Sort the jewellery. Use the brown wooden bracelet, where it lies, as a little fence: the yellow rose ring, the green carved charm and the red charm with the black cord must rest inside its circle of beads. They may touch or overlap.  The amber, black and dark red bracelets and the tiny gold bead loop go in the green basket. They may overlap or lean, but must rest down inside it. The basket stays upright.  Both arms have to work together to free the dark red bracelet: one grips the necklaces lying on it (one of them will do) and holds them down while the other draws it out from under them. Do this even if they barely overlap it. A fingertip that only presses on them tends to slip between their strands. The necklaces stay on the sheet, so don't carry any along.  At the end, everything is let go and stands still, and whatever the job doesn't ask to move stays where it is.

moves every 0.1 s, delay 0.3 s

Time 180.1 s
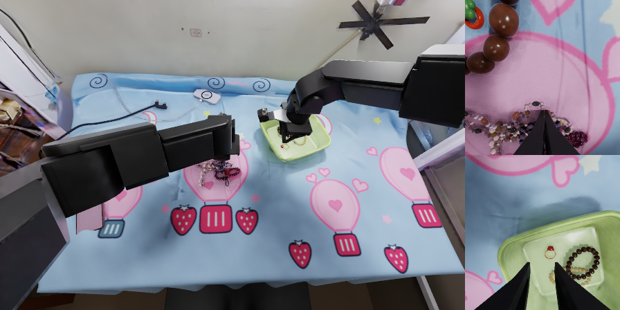C561 R536626336480598498492501600024e597539300 L493647327501600501600499501000e436571291

R473499481496497520500
R475499483497496519495
R475500484498496518495
R473505481497496517500
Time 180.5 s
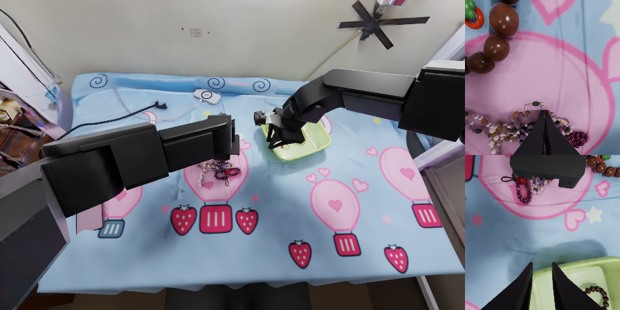C561 R525626328455589491484502599021e599544297 L493647327501600501600499501000e436571291

R472508481497496516500
R480506488498497510500
R482507491498498508500
R483506495499498509500
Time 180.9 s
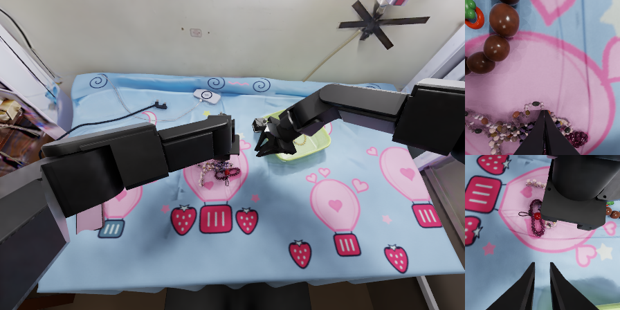C561 R516628320435575485478500597016e599550295 L493647327501600501600499501000e436571291

R484510493499499508500
R486508493499499506500e492515496
R489506496499500503500
R491505499
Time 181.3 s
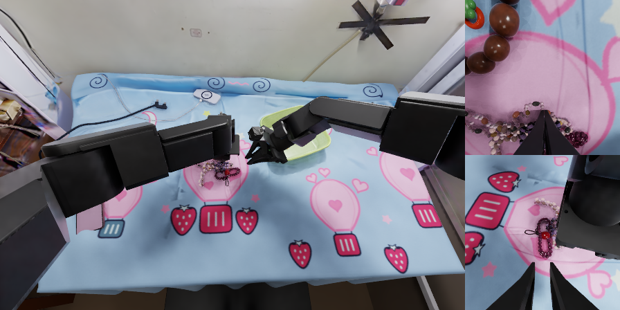C561 R509631317428566481474499597016e596555294 L493647327501600501600499501000e436570291

R491504499
R492504498
R492505498
R493505498
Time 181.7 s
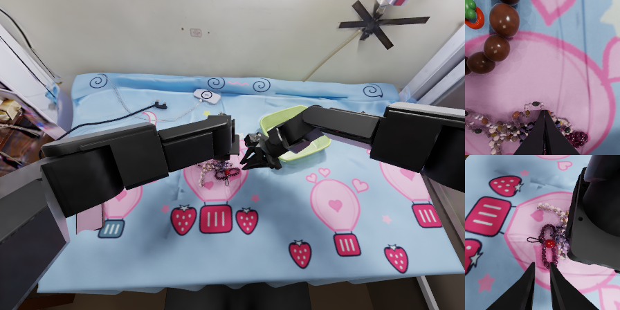C561 R507634315426564480474499597016e594558293 L493647327501600501600499501000e436570291

R493505498
R495503498
R497501499
R498500501
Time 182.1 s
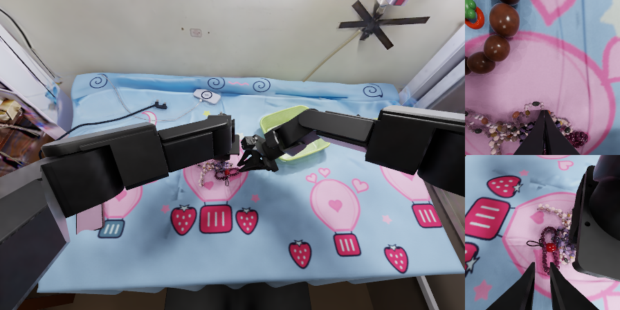C561 R505635314426564481474499597016e593560293 L493647327501600501600499501000e436570291

R498500501
R498500501
R498500501
R498500500
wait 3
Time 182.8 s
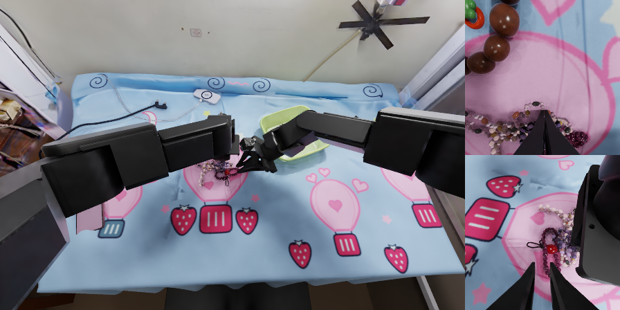C561 R504636314426564481474499597016e592560293 L493647327501600501600499501000e436570291

R497508500
R494515500
R493517499
R496513498
R500511499
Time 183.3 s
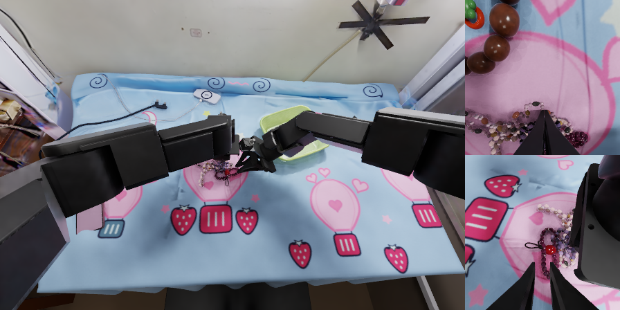C561 R503638314425564481474498597016e591561293 L493647327501600501600499501000e436571291

R500509500
R499507499
R498507497
R498507498
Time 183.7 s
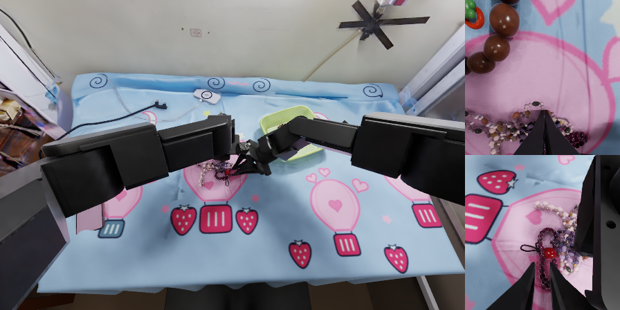C561 R501642314425564481475499597016e587563293 L493647327501600501600499501000e436571291

R499506498
R499506498
R498507498
R499506498
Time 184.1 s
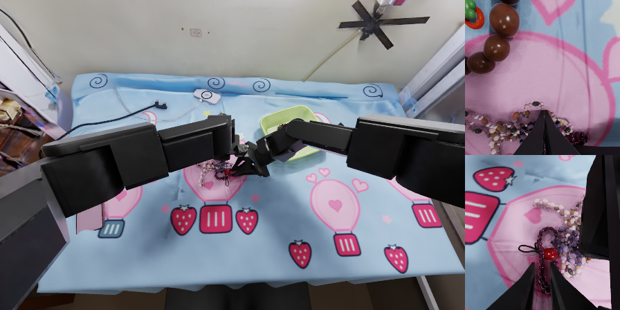C561 R500644314425564481475499597016e585564293 L493647327501600501600499501000e436571291

R500503498
hold
hold
hold
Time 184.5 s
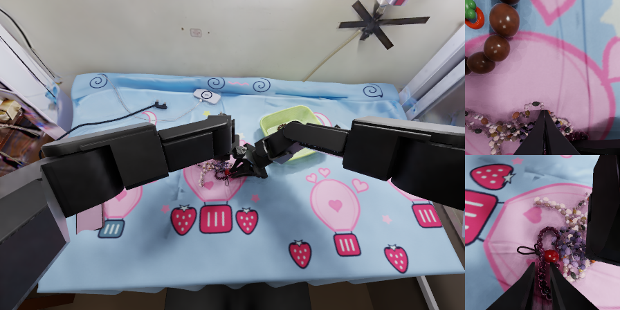C561 R499645314425564481475499597016e584565293 L493647327501600501600499501000e436571291

R501501500
R501502500500500499500
R501502500
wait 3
R501501500500500499484
R501501500500500499484
R500501503500500500495
R500501502
R501502502
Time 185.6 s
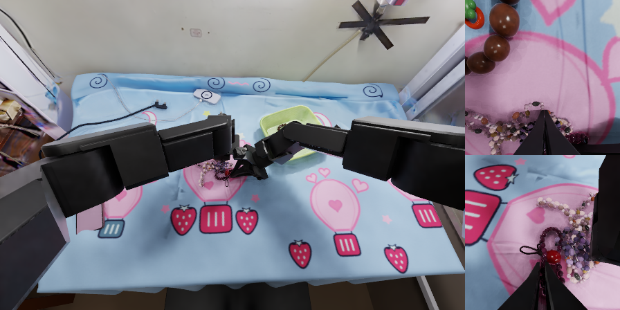C561 R499645313426564480474500596004e584565293 L493647327501600501600499501000e436571291

R500502502
R500501502
R500501502
R501501502
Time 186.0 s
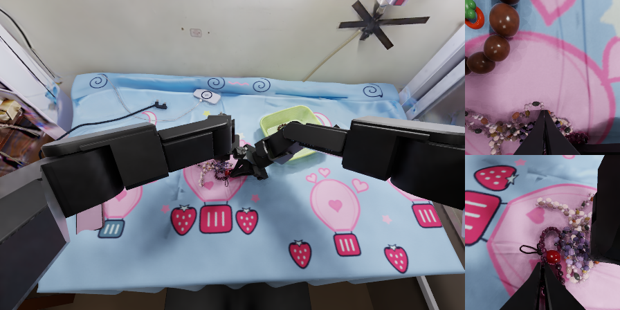C561 R499645313425563479474500596004e584565293 L493647327501600501600499501000e436571291

R500501502
R500501502
R500501502
R500501502
R500501502
R500501502
R501501502
R500501502
R500501502
R504501496501501499497
R508501491
R510499484501501500497
R514499479
R515491480
R513483485
R512473491
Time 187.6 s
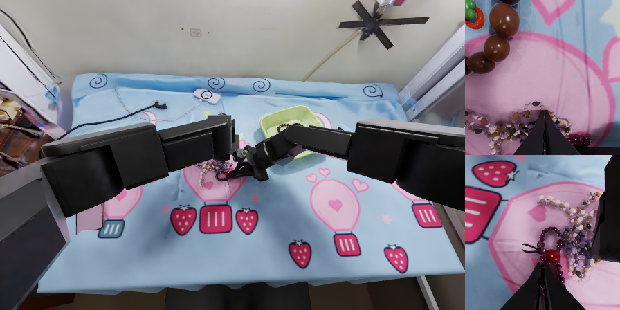C561 R502645310426565482474497597004e588565292 L493647327501600501600499501000e436571291

R509464494
R506462498
R505463501501499503497
R502473505
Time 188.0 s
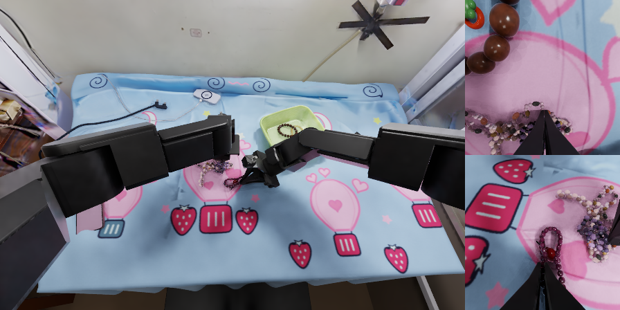C561 R508641305428567481475501597004e596563289 L493647327501600501600499501000e436571291

R499483504502500502497
R498490502e504501497
R498490501
R499491502
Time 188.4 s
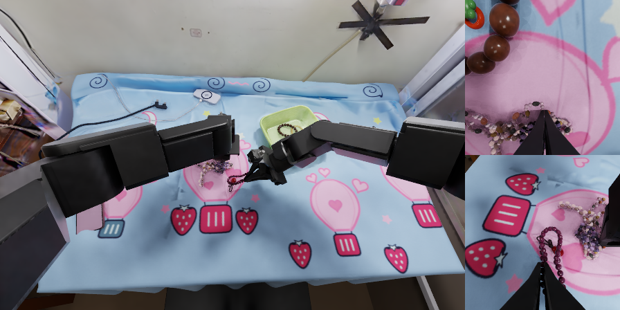C561 R510634305428567481474500597004e601560288 L493647327501600501600499501000e436571291

R500495498
R501497499
R500497500
hold
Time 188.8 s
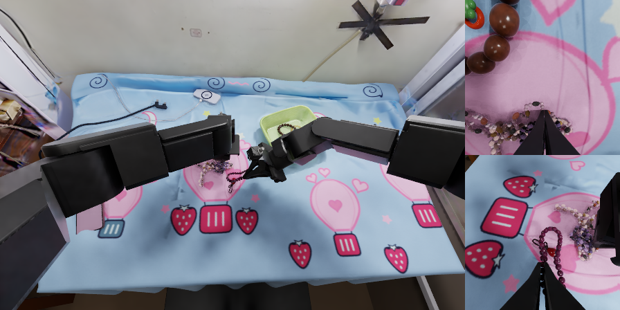C561 R509632306427566482474499597004e602560288 L493647327501600501600499501000e436571291

hold
hold
hold
hold
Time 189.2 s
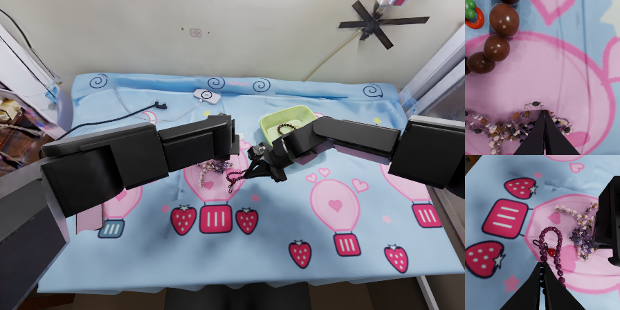C561 R509631306427566482474498597004e603559287 L493647327501600501600499501000e436571291

hold
R509497507 L500498500
R518493514500500498497 L500496500
R526491524502501496497 L500496501500500500514
R529487533503502495497 L500497501500500500507
R529488533503502495497 L500497502500500500524
R528489531503502496497 L500497503501500500519
R529491530502501496497 L500496504501500500513
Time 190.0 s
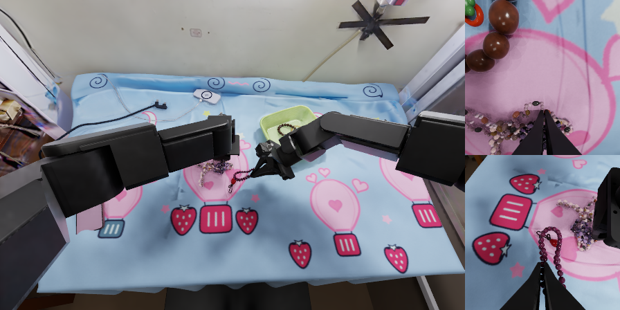C561 R517629309429568479472500596004e605556288 L493647327500600500600500501007e436570291

R531492531503501495497 L501496503
R532495533503502494497 L502485507
R532496531503501494497 L503474510
R532498531503501494497 L505465506502503499500
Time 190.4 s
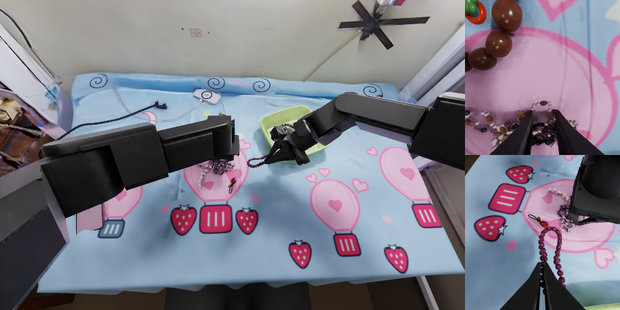C561 R526625317431570480473500596004e607550289 L492647327500600500600500501024e436570292

R532498531502502494497 L506460502503505499500
R532499530502502494497 L510473486502512499500
R530500530503501494497e495491507 L515485477502516499500
R519499521502501496497e496495505 L511492482501511499500
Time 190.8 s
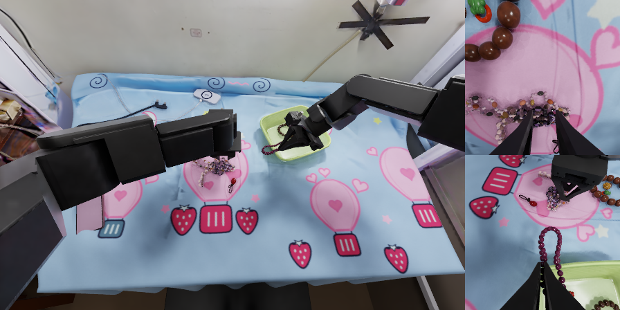C561 R537623326435574481473501596004e608545291 L494638325500600498600500499025e435567294

R512497520502502498497 L509493486501510499505
R509496518 L506495488501509500505
R514497521503500496497 L506496486501509500500
R512498517502500496497 L506495492502508499500
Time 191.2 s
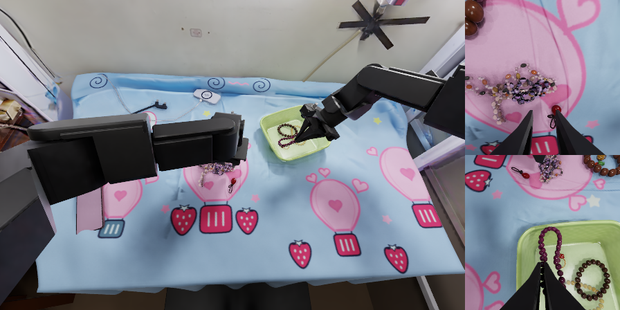C561 R547624332438577483474501597004e607542293 L498635317500600498598500482026e434565295

R508499513501500497497 L505497494502504499500
R505499512 L503499497
R505498512502499497497 L504500497
R506498512502499497497 L505501496
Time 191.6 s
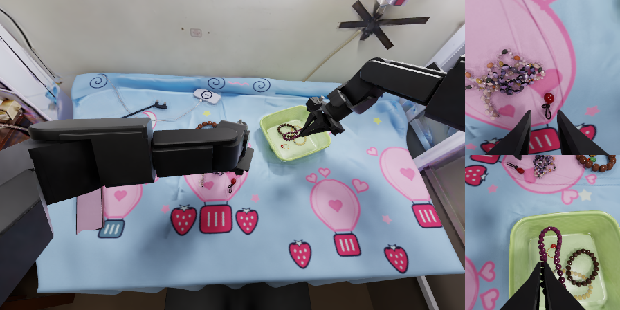C561 R552624337440578484475500597004e606540294 L500635311500600498596499472029e434565295

R505497511 L506502493
R505498511 L506502493
R505498510 L506502494
R502497509 L506500497
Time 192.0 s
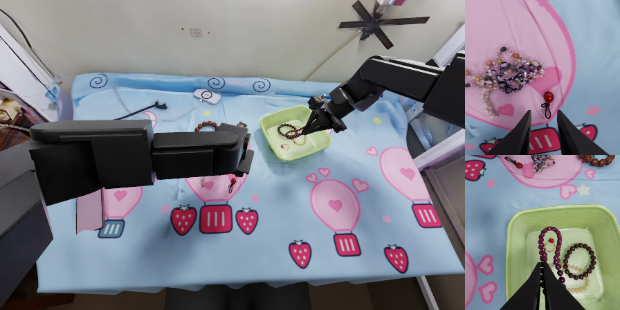C561 R554624339441579484474501597004e605539295 L500636310499600499596500473029e434566294

R500497508 L507498499
R499497507 L507497501
R499497507 L507497501
R499497507 L507497501
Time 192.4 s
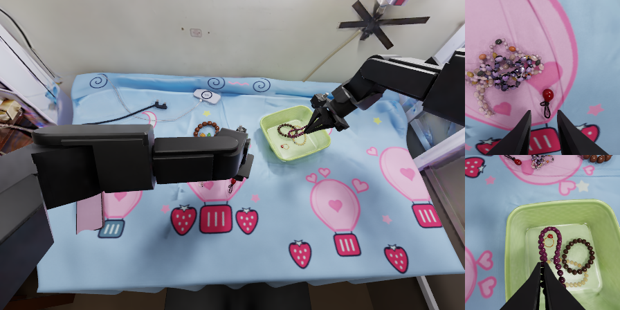C561 R555624339441579484474501597004e604539296 L500637308499600499596501473029e434567294

R499497507 L507497500
R498497505 L506497500
R500499502 L503498501
L501499501
hold
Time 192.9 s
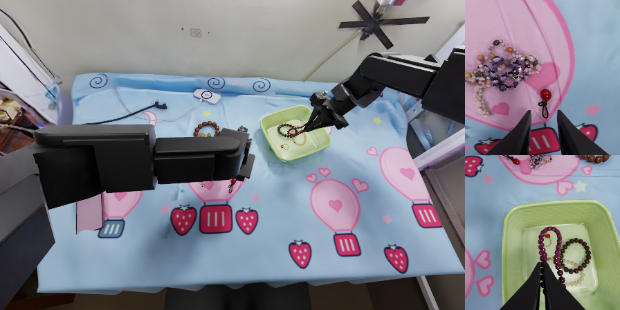C561 R555623341442580484474500596004e603538297 L501637308500600499596500473029e435567294

hold
hold
hold
hold
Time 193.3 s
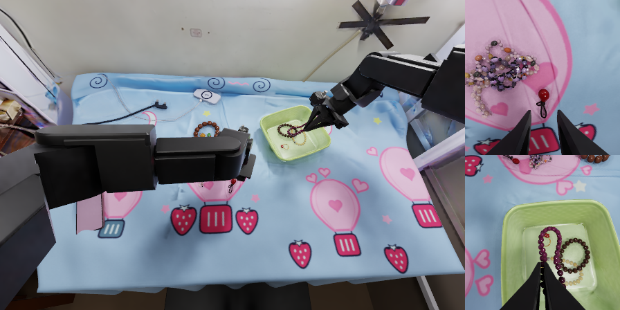C561 R555623341442580484474500596004e602538297 L501637308500600500596500473029e435567293

R500510500500500499497 L501510502
R500519501 L501519504500498500500
R499525498 L499521502499496501500
R499526496499501499497 L496517502498496502500
R502526492 L496510503
R502518493 L497506504
R501514495 L497507501
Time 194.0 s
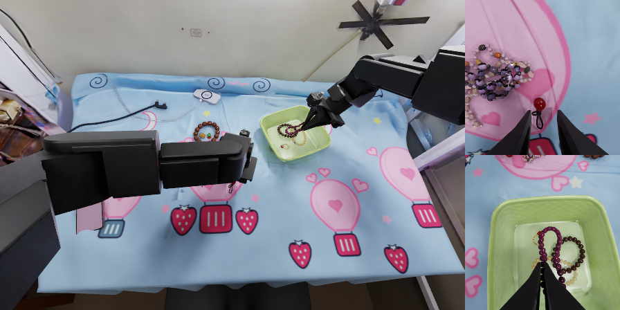C561 R554629344443581487474497596004e599540299 L502642309501600500596500473029e436570292

R500513496 L498508501
R500515493 L497508500
R500513492 L497507501
R501513493 L497507501
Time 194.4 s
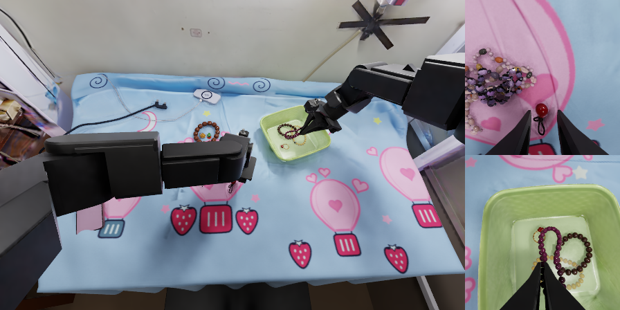C561 R555633344443581487474497597004e597542299 L502643310500600500596500474029e437570292

R500513494 L497508501
R500514493 L497508500
R500513492 L497507500
R501509493 L497505500
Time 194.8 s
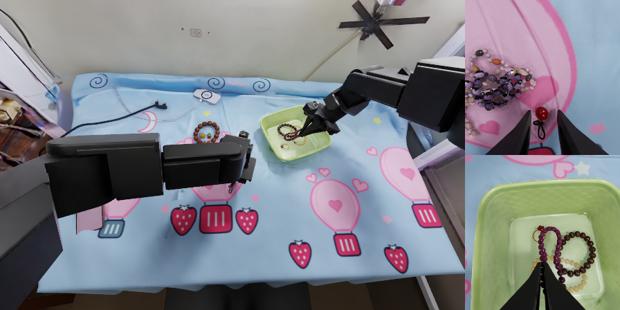C561 R555635344443581487474497597004e595544299 L502645310500600501597500474029e437571291

R500507494 L498504501
R500506494 L498504500
R500506494 L498504501
R500506494499500500514 L498503500
